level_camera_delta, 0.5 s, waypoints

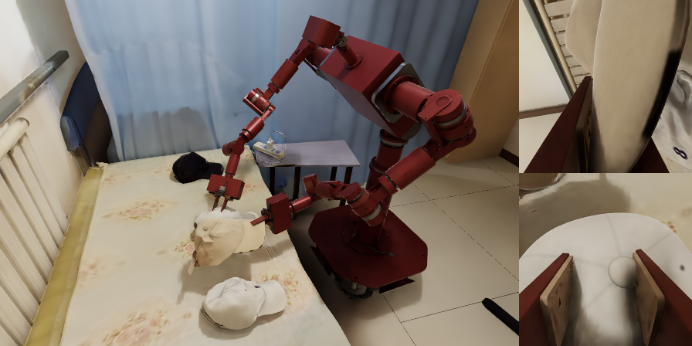R -170 857 979, -27 64 -72, -93 1 36, 27. L -16 802 841, -86 5 -50, 12 99 -12, 6. Camera 988, 0 56 83, 100 0 0

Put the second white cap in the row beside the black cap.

R478500521500498500473 L484520515497501492494
